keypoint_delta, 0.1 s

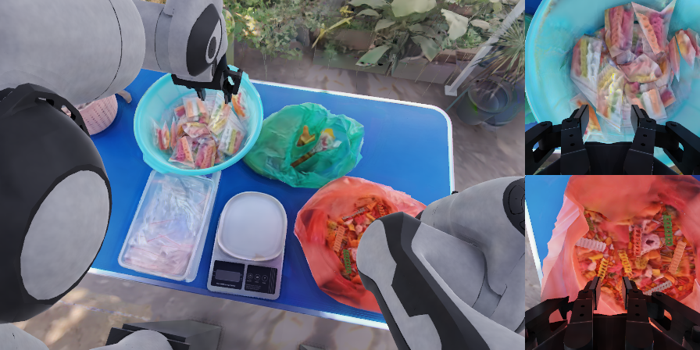R 282 642 139, 3 99 13, -98 0 18, 26. L -109 645 468, 0 100 0, -99 0 15, 48. Camera 793, 0 92 38, 100 0 0

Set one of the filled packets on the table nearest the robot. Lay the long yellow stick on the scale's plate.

R504509500503500496496499505 L502514509505500503494500496
